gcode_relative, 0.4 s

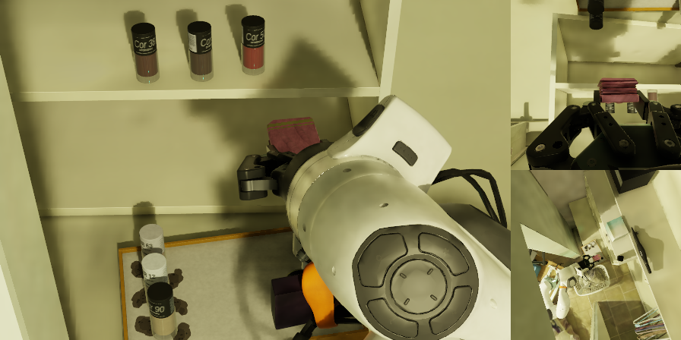R 591 -376 1026, 76 -50 -42, 55 84 0, 48. Camera 169 65 1504, 57 -52 -63, -68 -74 -1

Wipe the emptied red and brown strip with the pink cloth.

G91 G1 X26.3 Y-47.6 Z25.8 A0.0 B-0.1 C-0.8 S8.6
